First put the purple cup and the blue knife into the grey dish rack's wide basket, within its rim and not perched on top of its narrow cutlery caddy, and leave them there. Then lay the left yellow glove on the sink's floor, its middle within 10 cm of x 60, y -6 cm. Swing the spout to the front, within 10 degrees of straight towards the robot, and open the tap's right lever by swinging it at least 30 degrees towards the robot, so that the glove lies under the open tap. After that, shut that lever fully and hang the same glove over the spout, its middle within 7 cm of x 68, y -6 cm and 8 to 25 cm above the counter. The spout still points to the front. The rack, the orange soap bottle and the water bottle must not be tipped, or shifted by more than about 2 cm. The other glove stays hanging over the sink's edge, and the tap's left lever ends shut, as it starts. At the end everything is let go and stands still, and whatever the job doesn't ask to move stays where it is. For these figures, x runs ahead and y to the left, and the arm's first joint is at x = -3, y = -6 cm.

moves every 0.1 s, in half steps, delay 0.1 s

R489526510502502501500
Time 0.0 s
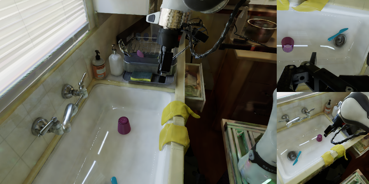C541 R518592374485595473494472404089e636515340

R478552519506502502500
R468574529508504500500
R464588534508504500500
R462594535508502500500
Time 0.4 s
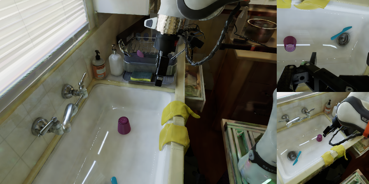C541 R516598376484596475492474404089e633515341

R463590538508502500500
R463588538508502502500
R461586537508502502500
R460586535507502504500
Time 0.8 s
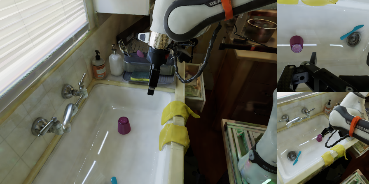C541 R510612382485597480490479403089e623514342

R458586532507504504500
R457586530507504504500
R459586531505504503500
R459586531505502503500
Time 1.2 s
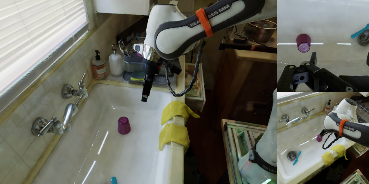C541 R505625387484598485488483402089e613515344

R458588532507502504500
R456586534508502502500
R454586533508504502500
R452584535508504502500
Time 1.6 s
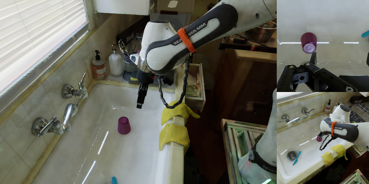C541 R501638391483598490486487402089e602517346

R449582538507502504500
R449584538508502502500
R446586540508502502500
R447586538508502502500
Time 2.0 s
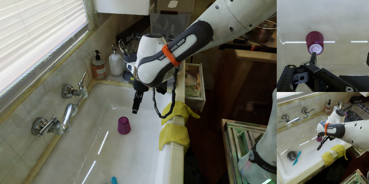C541 R496650396482598494483491402089e590521348

R445588537508502502500
R446588540508504502500
R449584538507504504500
R458564532505502503500
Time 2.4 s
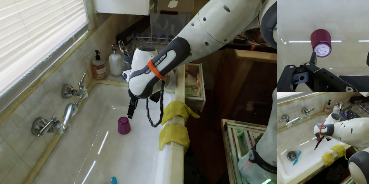C541 R490662400482598499481495402089e578527349

R463554530
R466544528503500503500
R468538527
R471534523503500505500
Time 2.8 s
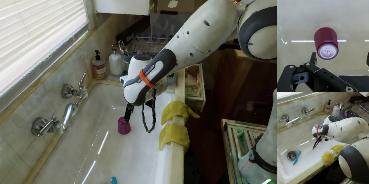C541 R486671403482598502480498402089e570533351

R474532520
R477528517501500502500
R479524515
R479520515501502502500
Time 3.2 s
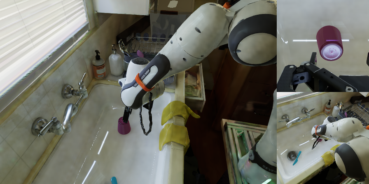C541 R484675405482598503480499402089e567536352

R479520515
R482520514
R485514510
R485510509
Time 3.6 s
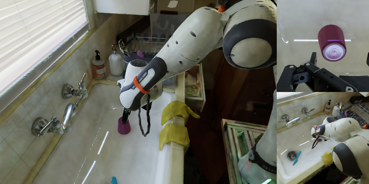C541 R483678406482598504480500402089e565538352

R488506507
R488504505
R490502506
R490502506
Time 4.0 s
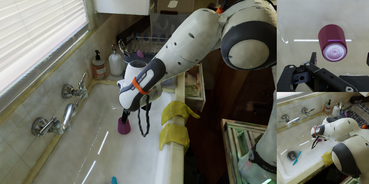C541 R483678406482598504480501402089e564539352

R492502506
R495502505
R498502501
hold
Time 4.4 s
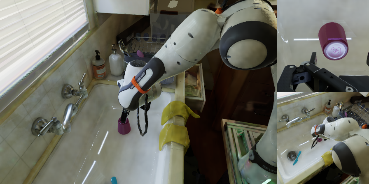C541 R482678407481598504478500402089e564539353

hold
hold
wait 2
R495526503
R491548504
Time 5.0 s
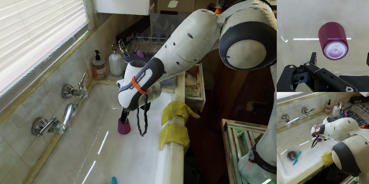C541 R481679407480598504479500402089e563540353

R486564507
R488556507
R487550509
R485540509
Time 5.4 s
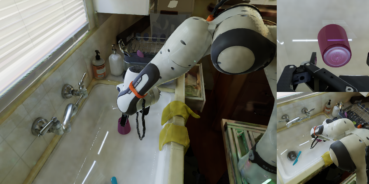C541 R481686407481598504479500402089e560544355

R486534507
R488530505501500502500
R490526506
R491524504
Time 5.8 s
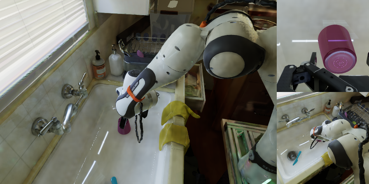C541 R479691407480598504479500402089e557548357

R493522504
R491520504
R493520504
R493514502
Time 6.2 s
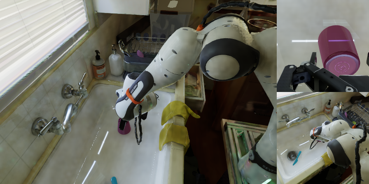C541 R478694408480598504479500402089e556550358

R495508503
R496504501
hold
hold
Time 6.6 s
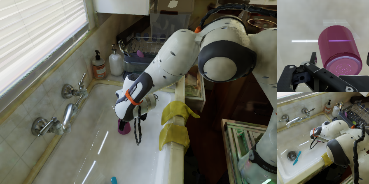C541 R478696408480598504479500402089e555552358

hold
hold
hold
R500500500500500500460
R500500500500500500460
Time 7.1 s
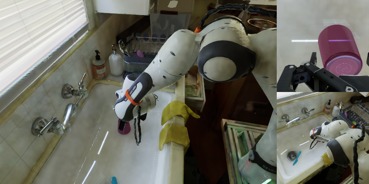C541 R478696408480598504479500402087e555552358

R500500500500500500460
R500500500500500500460
R500500500500500500460
R502500501500500500460
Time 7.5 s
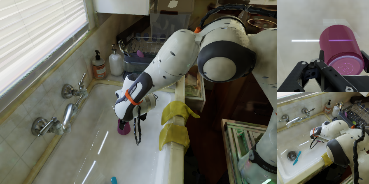C541 R478696408480598504479500402064e555552358

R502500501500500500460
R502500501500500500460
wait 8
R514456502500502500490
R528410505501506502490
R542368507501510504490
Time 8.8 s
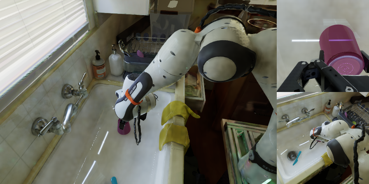C541 R478695409479598505479500402064e556550358

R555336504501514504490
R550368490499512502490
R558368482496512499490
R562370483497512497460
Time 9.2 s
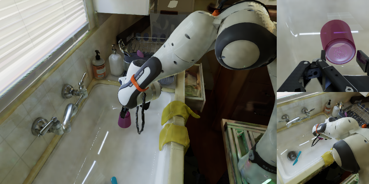C541 R480676414475596508474502403055e564540355

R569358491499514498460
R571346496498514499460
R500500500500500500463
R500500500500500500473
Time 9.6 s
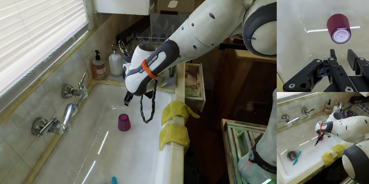C541 R485658416474596511469503405023e574530351

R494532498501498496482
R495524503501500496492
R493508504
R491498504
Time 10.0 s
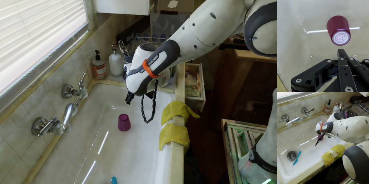C541 R486661416475596511470503405000e574530351

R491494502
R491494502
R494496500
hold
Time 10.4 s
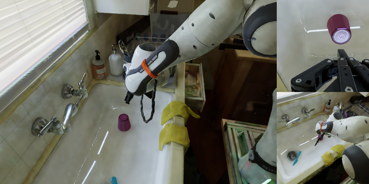C541 R485660416474596511470503405000e574530351

hold
R501502496
R503502497
hold
hold
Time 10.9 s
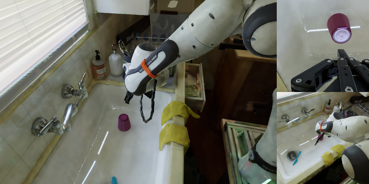C541 R485660416474596511470503405000e574530351

hold
hold
hold
R500498500500502500540
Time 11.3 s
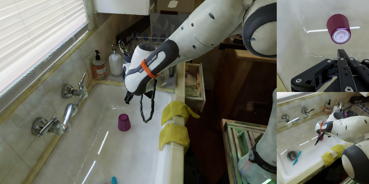C541 R485660416474596511470503405000e574530351

R500498500500502500540
R500500500500502500540
R500500500500500500540
R500500500500500500540
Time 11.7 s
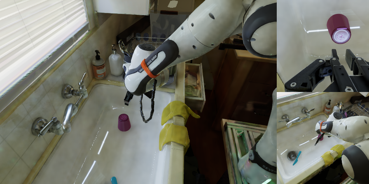C541 R485660416474596511470503405026e574530351

R500500500500500500540
R500500500500500500540
R500500500500500500539
R500500500500500500530
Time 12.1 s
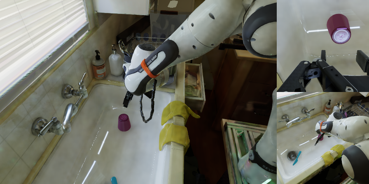C541 R485660416474596511470503405063e574530351

R500500500500500500521
R500500500500500500512
hold
hold
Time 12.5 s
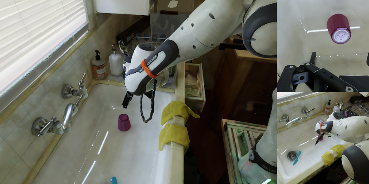C541 R485660416474596511469503405089e573531351

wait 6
R495524497499498498500
R489548495499494496500
R481572493497492495500
R476586496497490495500
R475592502498488493500
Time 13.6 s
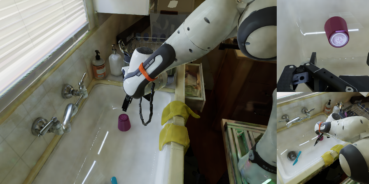C541 R484666414476597509471502404089e570533351

R474592505498488493500
R471590507497488495500
R471588507497488497500
R477564508496490499500
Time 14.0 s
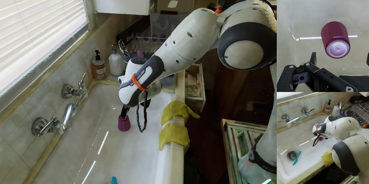C541 R482678413480598507475502403089e563541354

R479558509498492499500
R481552509
R481550508
R484538506
